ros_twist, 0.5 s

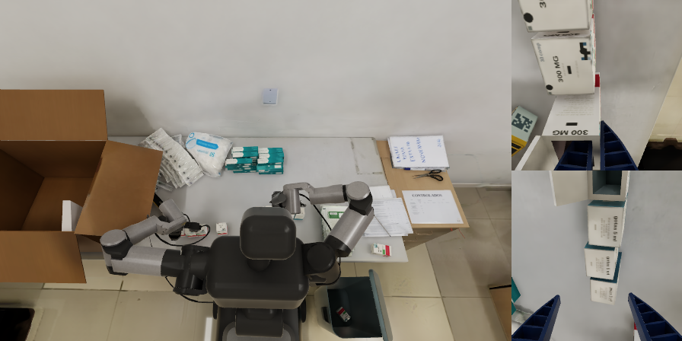R 343 -71 172, 24 20 -95, -97 1 -24, 65. L 220 419 111, -2 21 -98, -100 -7 0, 6. Camera -138 -5 1429, 48 1 -88, 1 -100 -1

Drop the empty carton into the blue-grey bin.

right_twist: {linear: {x: 0.000, y: 0.000, z: 0.000}, angular: {x: 0.00, y: 0.00, z: 0.00}}
right_gripper: {position: 0.066}
left_twist: {linear: {x: 0.000, y: 0.000, z: 0.133}, angular: {x: 0.00, y: 0.00, z: 0.00}}
left_gripper: {position: 0.001}
